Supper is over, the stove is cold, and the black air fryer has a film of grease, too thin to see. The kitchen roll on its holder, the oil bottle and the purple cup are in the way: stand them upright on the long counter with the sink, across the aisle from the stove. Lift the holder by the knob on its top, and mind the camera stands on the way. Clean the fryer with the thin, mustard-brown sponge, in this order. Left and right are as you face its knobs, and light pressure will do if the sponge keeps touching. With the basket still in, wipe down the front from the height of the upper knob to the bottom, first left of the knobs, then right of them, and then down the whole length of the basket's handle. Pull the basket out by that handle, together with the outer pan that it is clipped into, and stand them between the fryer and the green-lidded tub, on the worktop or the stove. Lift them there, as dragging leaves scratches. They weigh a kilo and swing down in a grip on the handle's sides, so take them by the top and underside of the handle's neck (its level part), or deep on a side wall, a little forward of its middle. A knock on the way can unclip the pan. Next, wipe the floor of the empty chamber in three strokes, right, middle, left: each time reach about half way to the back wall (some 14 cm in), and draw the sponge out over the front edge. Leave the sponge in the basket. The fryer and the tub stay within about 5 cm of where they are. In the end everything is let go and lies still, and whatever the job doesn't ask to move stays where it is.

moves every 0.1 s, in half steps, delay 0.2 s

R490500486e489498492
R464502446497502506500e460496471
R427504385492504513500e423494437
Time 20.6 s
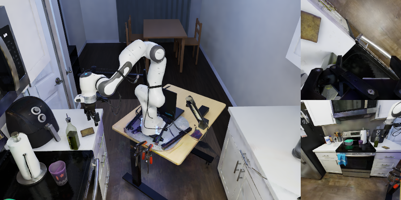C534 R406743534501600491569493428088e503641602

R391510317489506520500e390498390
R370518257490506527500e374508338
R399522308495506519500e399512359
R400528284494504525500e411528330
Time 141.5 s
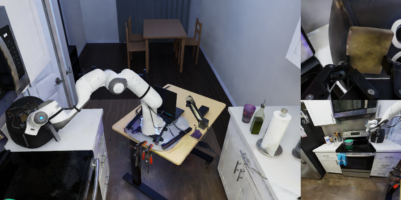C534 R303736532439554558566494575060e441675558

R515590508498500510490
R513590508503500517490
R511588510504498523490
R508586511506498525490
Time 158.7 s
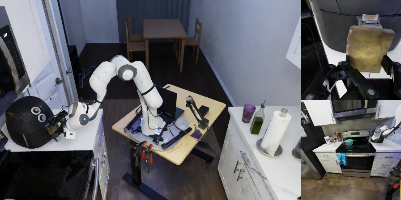C534 R333768541424557531537500593060e457656567

R509580507506504515490
R505564509506504513490
R500550510502504511490
R494532511501504506490
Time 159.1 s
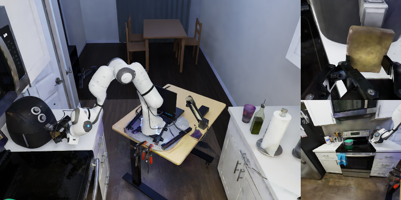C534 R336776540422554532538500593060e455658564

R490518513501502506490
R506506503501502506490
R525500496501502506490
R547490487
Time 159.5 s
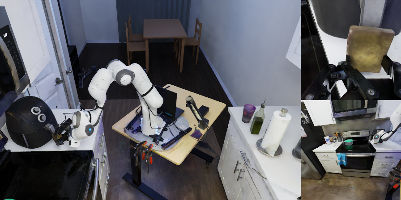C534 R337781540421552533538499592060e453660562

R564480478
R573446475
R575414473
R574382479
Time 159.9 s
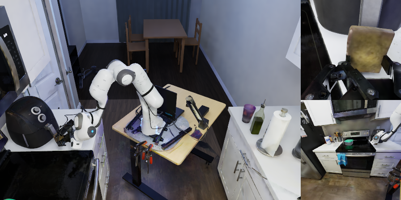C534 R342781537421551534538499592060e455659561

R575362486
R559392495
R546430505
R533468511
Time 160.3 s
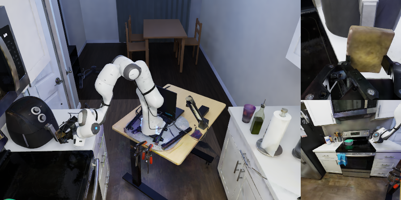C534 R348770533420550533539501592060e463653564

R524490512
R519498509
R515496504
R512492502
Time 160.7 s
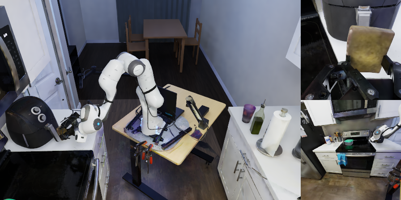C534 R352762533420550532538501592060e469649568

R508490499
R504492501
R502494502
hold
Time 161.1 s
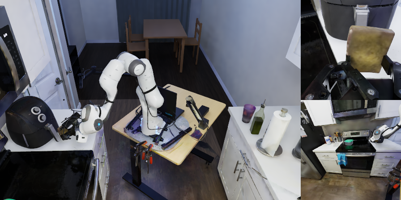C534 R354762533420550534539500592060e470649568

hold
R498504502
R496504501
R496502499
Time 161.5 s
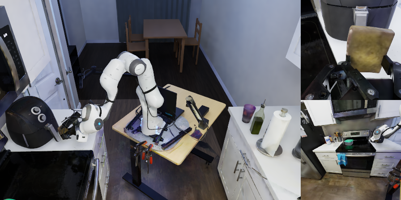C534 R354761533420550534539500592060e471648569

R496502499
R498502498
R499502496
R499502496
R498502498
R496502497
R496502499
R498504502498502500490e498502500
R501506508492506501490e498500502
R505510517482516501490e499498504
R512516528471526502490e501498508
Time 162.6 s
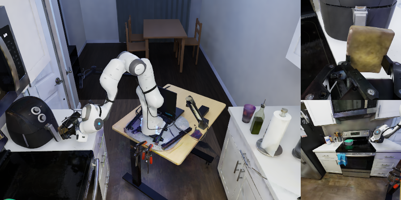C534 R354761534421550534539500592060e471648569

R518522539459536502490e502496512
R525526548449546502490e505494517
R533528558441558505490e510490524
R539528563434566508490e514488527
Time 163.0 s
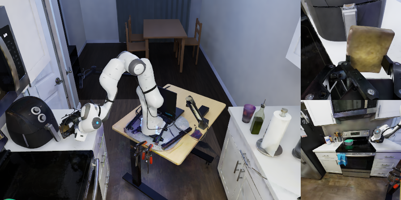C534 R355763538425554538551511585060e470648570

R544526566427576511490e519486531
R551524565425584514490e523484532
R553522565423592516490e527484535
R555520561422598520490e529484535
